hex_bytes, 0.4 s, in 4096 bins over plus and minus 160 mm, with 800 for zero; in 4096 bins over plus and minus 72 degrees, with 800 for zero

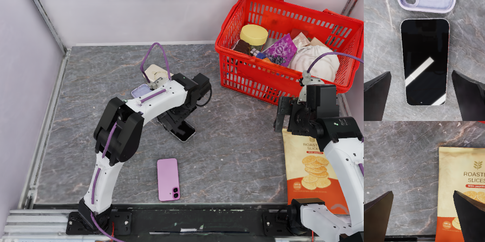R 301 774 419, -2 77 64, 99 9 -8, 83. L -59 904 518, -39 86 32, 70 5 71, 81. Camera 957, -3 87 49, 100 3 0

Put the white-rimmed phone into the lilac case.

8008008008008008000007FF7FB8038008017FA000
